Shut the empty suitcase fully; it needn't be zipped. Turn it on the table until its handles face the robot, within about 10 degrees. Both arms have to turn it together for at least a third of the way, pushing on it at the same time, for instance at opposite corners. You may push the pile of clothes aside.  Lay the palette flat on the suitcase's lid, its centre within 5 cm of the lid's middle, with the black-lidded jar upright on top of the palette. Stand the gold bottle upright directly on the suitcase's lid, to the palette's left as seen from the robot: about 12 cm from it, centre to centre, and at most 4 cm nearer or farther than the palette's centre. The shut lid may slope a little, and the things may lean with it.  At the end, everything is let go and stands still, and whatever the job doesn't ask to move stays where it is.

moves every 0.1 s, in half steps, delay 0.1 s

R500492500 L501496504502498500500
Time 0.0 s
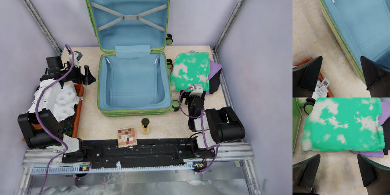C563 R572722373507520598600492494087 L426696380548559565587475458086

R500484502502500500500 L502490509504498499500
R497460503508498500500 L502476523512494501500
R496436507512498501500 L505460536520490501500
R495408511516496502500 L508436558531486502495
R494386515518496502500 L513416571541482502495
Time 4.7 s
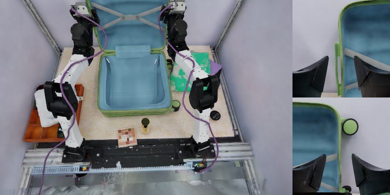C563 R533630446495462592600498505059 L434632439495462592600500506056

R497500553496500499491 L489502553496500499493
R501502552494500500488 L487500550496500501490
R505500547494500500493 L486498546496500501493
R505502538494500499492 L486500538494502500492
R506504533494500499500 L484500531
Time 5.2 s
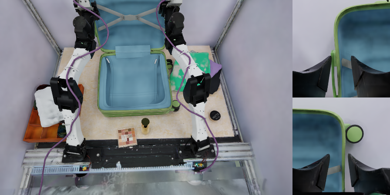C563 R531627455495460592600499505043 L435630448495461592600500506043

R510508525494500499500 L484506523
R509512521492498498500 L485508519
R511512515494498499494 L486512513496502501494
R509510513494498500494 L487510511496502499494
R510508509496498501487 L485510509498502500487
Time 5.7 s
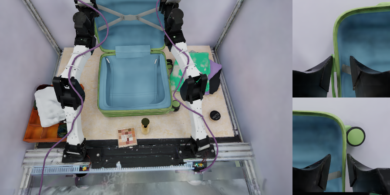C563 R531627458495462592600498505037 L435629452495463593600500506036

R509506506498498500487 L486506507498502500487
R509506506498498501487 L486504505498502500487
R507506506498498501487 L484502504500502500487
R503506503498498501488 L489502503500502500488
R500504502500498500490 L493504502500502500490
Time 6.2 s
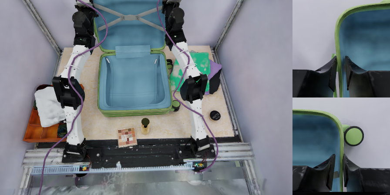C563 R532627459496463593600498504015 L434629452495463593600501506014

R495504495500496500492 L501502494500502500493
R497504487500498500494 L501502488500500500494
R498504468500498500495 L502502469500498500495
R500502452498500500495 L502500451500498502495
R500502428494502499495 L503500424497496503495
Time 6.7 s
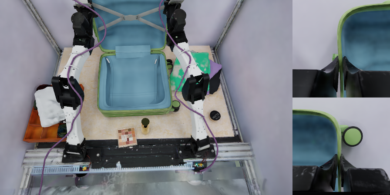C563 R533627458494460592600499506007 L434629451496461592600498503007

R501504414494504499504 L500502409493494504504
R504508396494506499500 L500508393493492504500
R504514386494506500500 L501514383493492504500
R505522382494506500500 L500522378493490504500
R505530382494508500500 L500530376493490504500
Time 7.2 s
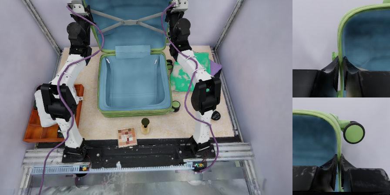C563 R534625440491460591600498509008 L434628434499460592600499501007

R504540386494508500500 L501538381493490502500
R506546388494508500500 L501546381493490502500
R505554392494506500500 L500554385493490502500
R504560394494506500500 L500562385491490502500
R504568396494506500500 L499570388491490502500
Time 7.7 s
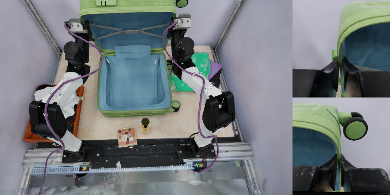C563 R535629417492460592600498508008 L436631411499460591600499501007

R505574400494506500500 L501576391491490502500
R505578406494504500500 L501582399491490502500
R505580415494504500500 L499584407492490500500
R504576427494504500500 L497582421492490500500
R505572439494506500500 L499578432492492500500
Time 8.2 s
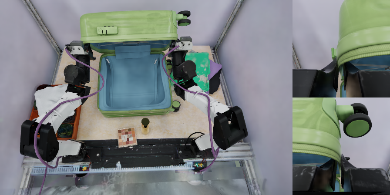C563 R536639398493460592600498507008 L437640392499459591600500502008

R504564451494506500500 L497572446492492500500
R502560459494504499500 L497568454490492499500
R500554469492504498500 L495560464488492499500
R500550475490504499500 L495556472488492499500
R500544484490504499533 L496548483486494499500
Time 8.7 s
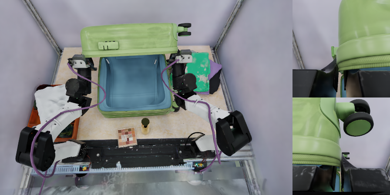C563 R537645390493458590600498507008 L437646383498457590600501502008

R500540485488504499533 L495544486486494499500
R501534488490504499526 L494542490486494499500
R505522489494504500500 L494540490488494499500
R507522481 L494540490488494499500
R507524473 L494540490488494499500
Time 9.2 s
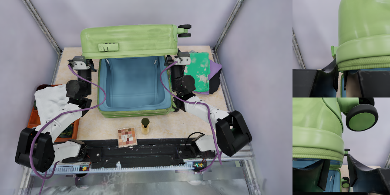C563 R536648389493461592600498506040 L437647382498458591600501503007

R508526452 L496536493488494499500
R510522435 L494532499488494499500
R520510429494500515500 L495526503490496499500
R530492431489498528500 L495522505490496499500
R545468454476494547512 L494522507492496500500
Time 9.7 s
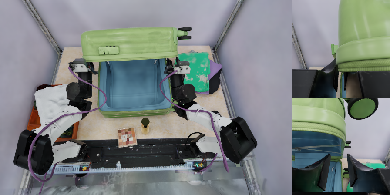C563 R536653380492465593600500508040 L437649380497459591600501504008

R546468472462488563512 L494518507494496500500
R541474492447482571516 L494516507
R539472502442478576508 L496514507
R531474500441476580512 L497512505
R534446494447482588508 L499512506
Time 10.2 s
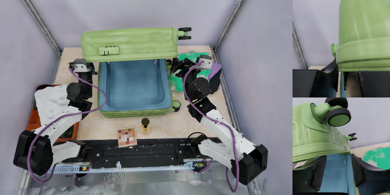C563 R544647375492486599592537512059 L438650380496460592600500504007

R533420494452492593512 L499512506
R526396496458500595507 L499512506
R511382505460508595510 L497512505
R492418506449504588506 L499512506
R484460513431506579509 L499510504
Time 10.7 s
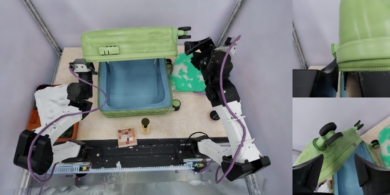C563 R552628376493510599561579497074 L437650380496460592600500505007

R487480517422512573506 L499510504
R490492514422514565508 L499508504
R493500504425514560505 L499508504
R500510485439512545500 L499508504
R502510476452510533500 L501506502
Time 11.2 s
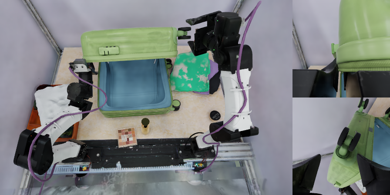C563 R548617384487541590523590463085 L437650380495460592600500505007

R503530472464506520500 L500506502
R502532474475504510500 L501506502
R506536477479504503500 L501506502
R506516483490502499500 L501506502
R507500487 L500504500
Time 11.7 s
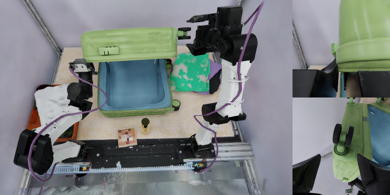C563 R548620382484555582511584446085 L437650380495460592600500505007

R505494495
R506498501 L502504500
R505500505 L502504500
R503502505 L502504500
L502504500
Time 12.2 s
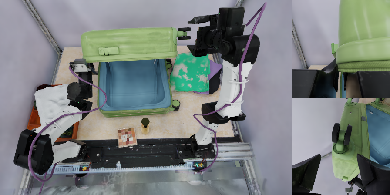C563 R549619381485555582510584446085 L437650380496461592600500505007

L502504500
L502504500
L502504500
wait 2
R500494500
R500492498
R500490498
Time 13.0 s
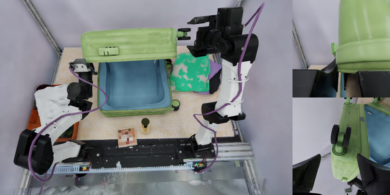C563 R549621381485556581511583445085 L437651380495461592600500505007

R500492498
R500492498
R500492498
R500492498
R501494496
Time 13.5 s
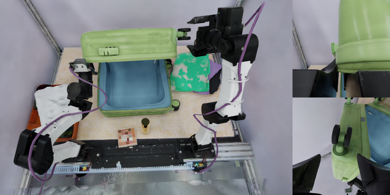C563 R549620381485556582511583446085 L437651380495461592600500505007

R500494498
R500504500
R500508502
R499514504
R499516504
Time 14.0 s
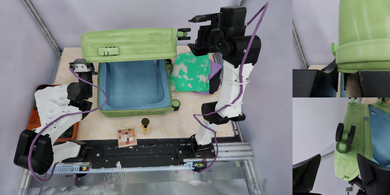C563 R549617381484553584511585449085 L437651380495461592600500505007

R500514502
R500508500
R500506500
hold
hold
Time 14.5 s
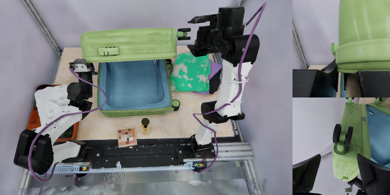C563 R549619381485555582511584446085 L437651380495461592600500505007

hold
hold
R500504502 L502500500500500500490
R497506503
R496508509506502501500
R493502513512502503500
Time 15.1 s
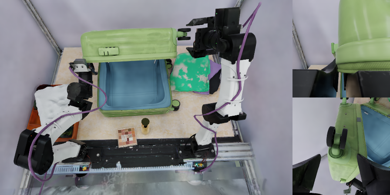C563 R549625382485560578512580441085 L437651380495461592600500505007

R491498529517502504500
R491496545519502505500
R488500557517502504500
R488502563516502504500
R489500559514502503500
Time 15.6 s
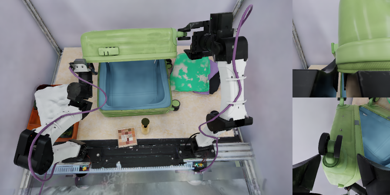C563 R548630386485559579512581442085 L437651380495461592600500505007

R490508557512502503500
R489512553508502502500
R490514547506502501500
R493506537506502501500
R495502530506502501500
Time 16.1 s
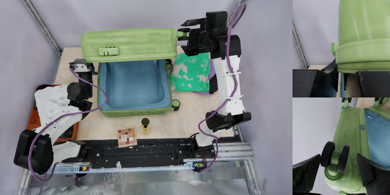C563 R546633394485557581512582445085 L437651380495461592600500505007

R495500519
R496500516
R496502516502502500460
R496502516502502500460
R497500514502502500460
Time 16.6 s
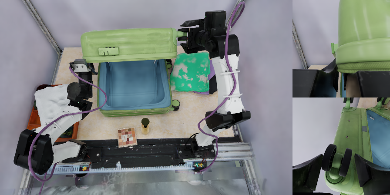C563 R546633396484555582511584446062 L437651380495461592600500505007

R498504508500502500460
R499506506498502500460
R499506506498502500460
R499506506498502500460 L499498498500500498528
R499506506 L499498498500500498528
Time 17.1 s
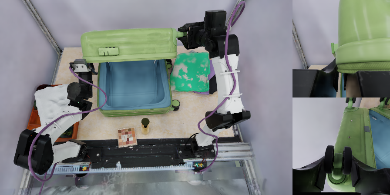C563 R546632396484554583511584447047 L437651381495462592600501505008

R499506506 L501498490502500499524
R498502508 L505446470522506493500
R498496510 L505416446538508489500
R498492510 L508424428538508489500
R496488507 L494426418535516484500
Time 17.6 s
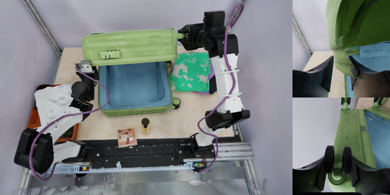C563 R546635396486557581511582444046 L436667381493480598599507509034

R495484505506498501490 L475422419534524478500
R495482497508498502490 L438422437529540468500
R494482490510498502490 L414432458520556460500
R495490478511498505490 L434450477509570457500
R496498466512498503490 L481466487499584456500
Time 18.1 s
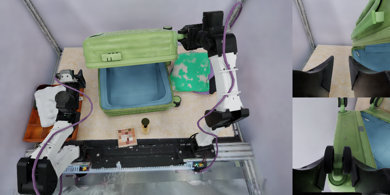C563 R547636397487558580511581443046 L416669371490483598599493509034

R496508450514498503490 L540466498495592455500
R496508443517496504490 L563450505494588457500
R494512435523496506490 L572428510495580462506
R493512430527496507490 L566418508498572467506
R491514428533496508490 L550422513498564468507
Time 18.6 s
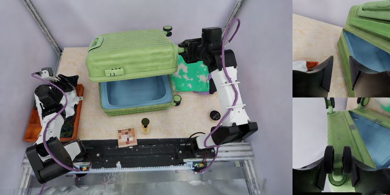C563 R548648386489561579511579440046 L411683373519509598587453487037

R491514428537496509490 L538440514493558469500
R489510429543494511490 L533450515489556468505
R486504433547492512490 L529448516491556471500
R486498441550492513490 L524448518491556469505
R487496447552492513490 L522452520491554469500
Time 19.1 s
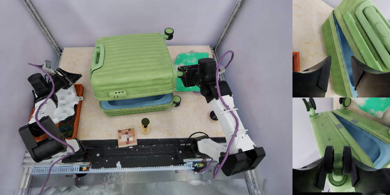C563 R550670369490560579511580440045 L413689378545524586564424488044

R488496456551492511490 L520456519489554468505
R489498460549492510490 L516460517490552467500
R489496470548492508490 L514462518492552467505
R492496475546492505490 L512466517494550466500
R490494483544492505490 L513470516500546467500
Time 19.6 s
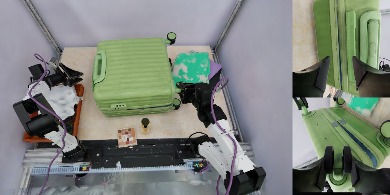C563 R550687359488552585507585449045 L414696382569532565539408505051

R491494487542492504490 L517472515504542468500
R492490492540492504490 L524476512513534472500
R491488496541492502490 L524476518520528478500
R490482499539492502490 L530476520531520485500
R489480501537492501490 L529472532540516489500
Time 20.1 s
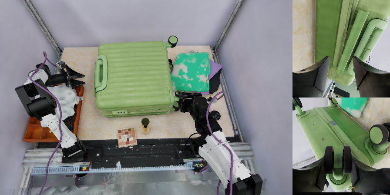C563 R550700354487546588506589455045 L416705383584532545523406523052

R491474504535494501490 L524470537547510493500
R491488502529494501490 L521474540549508496500
R492494500523494500490 L515480539547506495500
R492498500518494501490 L513472540547506495500
R492502498513494499490 L508466541549506496500
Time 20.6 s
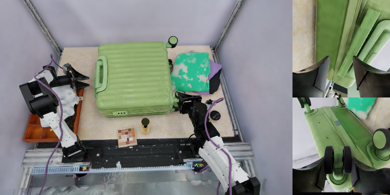C563 R550700354486533593505594467045 L420710383585531542522405524052

R492506498508494500490 L507462539547506495500
R493506496506494500490 L505456536547506495500
R493506496504494499490 L504452532545506495500
R493506494502494499490 L503450530545506495500
R493508494502494499490 L503448530545508495500
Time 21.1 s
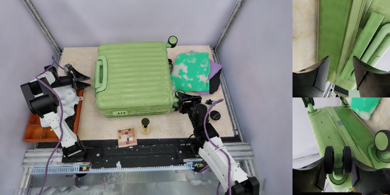C563 R550699355486529595505596471045 L420712384585530543522405523052

R493508494502494499490 L503446530545508495500
R493508494502494499490 L503446528544508497500
R493508494 L501450527542506498500
R493508494498494500490 L498456524535506499500
R493508494496494499490 L495462519529504501500
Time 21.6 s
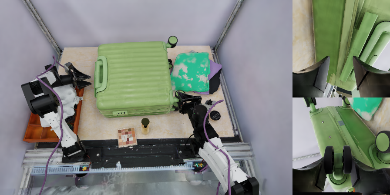C563 R550699355486527595504596474045 L422710386587524544520403515052

R493508494496494499490 L495470513522502503500
R493508496496496499490 L495478511519502505500
R493508496496496499490 L496486507513500505500
R493508496496496499490 L497496505507500504500
R495508497496496499490 L497504503
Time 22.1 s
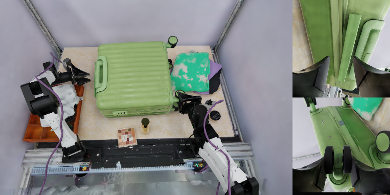C563 R550699355486526595504596474045 L421705388587519545520402504052

R495508497496496499490 L498508500
R495508497496496499490 L498506500
R495508497496496499490 L498508500
R495508497 L498506500
R495508497 L500508500
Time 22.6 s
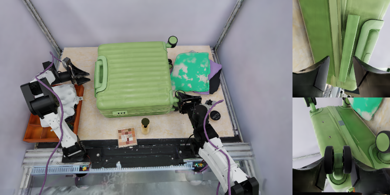C563 R550699355486526595504596474045 L421705388587519545521402502052

R495508497 L500508498
R495506497 L500508498
R495506497 L500508498
R495506497 L502508499
R495506497 L505508497
R495506497 L511508497
R495506497 L519508497
R495506497 L531508493
R497506497 L537504493
R497506497 L536496495
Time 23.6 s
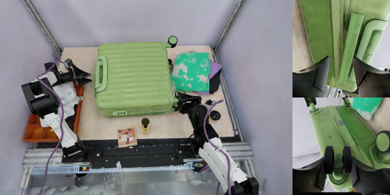C563 R550699355485526595504596474045 L424707387588519544519402505052

R497506497 L533492498503498505500
R499506498 L529496501503496505500
R499506498 L524500504
R499506498 L519502505501496504492
R499506498 L515502506503496505492
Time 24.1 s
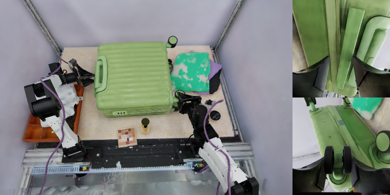C563 R550699355485527595504596474045 L430706387588519544519402505051

R499506498 L513502505503498505489
R499506498 L514506503503498505494
R499506498 L512508501501498504494
R499506498 L510510501
R499506498 L509510498
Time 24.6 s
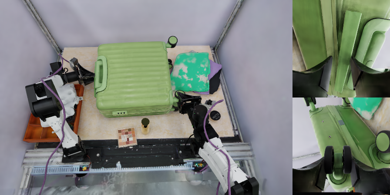C563 R550699355485527595504596474045 L431705388588519544519402503039

R499506498 L507512498
R499506498 L507512498
R499506498 L507512496
R500506498 L509506496499496504486
R500506498 L509500498499496504486
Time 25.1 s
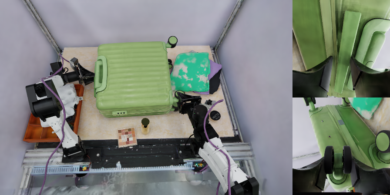C563 R550699354485527595504596473045 L432705388588518544519402503037

R500506498 L510496501497496503465
R500506498 L512498503496498501472
R500506498 L512498503496498501474
R500506498 L512498501494498500475
R500506500 L512498501494500500475
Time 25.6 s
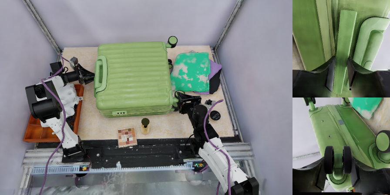C563 R549699354484527595504596473045 L432704388587519546521402501026

R500504500 L512498501494500500490
R500504500 L512498501494500500490
R500506500 L512498501494500500490
R500506500 L510498501494500499490
R500504500 L511498499494500499490
R502504500 L511498499492500498490
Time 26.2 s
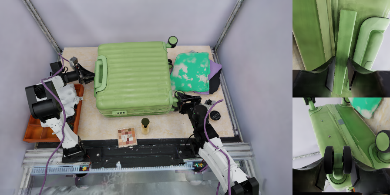C563 R549699354484527595504596473045 L432704388586520547522402501025

R502504500 L511498499493502496490
R502504500 L511498497493502496490
R502504500 L511498497493502496490
R502504500 L511498497493502496490
R503504503 L507498496493502496490
R503502505499498498490 L506500493493502496490
R507502514499496496490 L505498487493502496490
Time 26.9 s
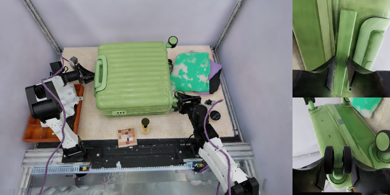C563 R549699354484527595504596473045 L432704388586521547523403501025

R511500521501492496490 L507498481493502496490
R516498535501488496490 L507496471493504494490
R520496544503486495490 L510496461493504494490
R527494558505484495490 L511496447494506492490
R529492565508484494490 L514494437494508490490
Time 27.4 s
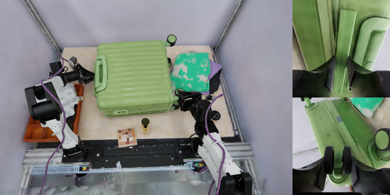C563 R550700359474530592505595470045 L432704388584524549526403502025

R531490574510480494490 L517494432493510488490
R531490580512480495490 L522494429493512486490
R532488584512480495490 L527492426493512486490
R531488588512482493490 L529492425494514484490
R531488590512484493490 L534492424494514484490
